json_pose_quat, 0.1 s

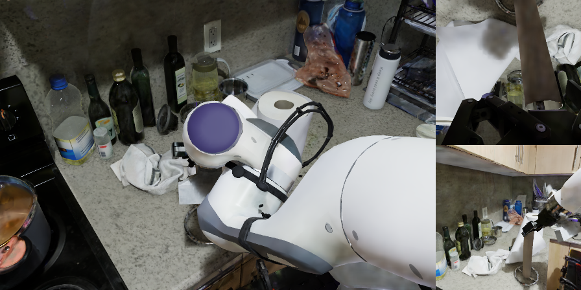R 380 138 259, 59 -24 -77, 38 93 1, 88. Camera -165 379 846, 66 -32 -69, -44 -90 0
{"arm": {"position": [0.380, 0.138, 0.259], "rotation": [0.332, 0.183, 0.923, -0.062], "gripper": 0.088}}

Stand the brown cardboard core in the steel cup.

{"arm": {"position": [0.382, 0.144, 0.257], "rotation": [0.328, 0.177, 0.926, -0.062]}}
